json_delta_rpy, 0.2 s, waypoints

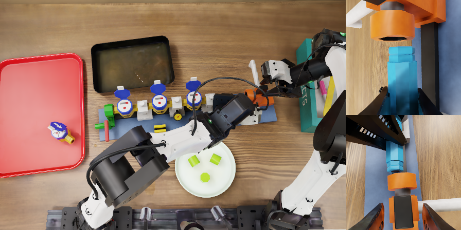R 364 -240 117, -2 64 -77, 100 4 0, 37. L 342 -142 77, 67 -33 -66, -72 -7 -70, 24. Camera 24 35 906, 31 0 -95, -1 -100 0

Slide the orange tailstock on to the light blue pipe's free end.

{"right": {"position": {"x": 0.5, "y": -0.4, "z": -0.4}, "rotation": {"roll": -0.2, "pitch": -0.2, "yaw": 0.3}, "grip": 0.38}, "left": {"position": {"x": 6.1, "y": -7.9, "z": 0.2}, "rotation": {"roll": 0.3, "pitch": -0.3, "yaw": 1.5}, "grip": 0.13}}
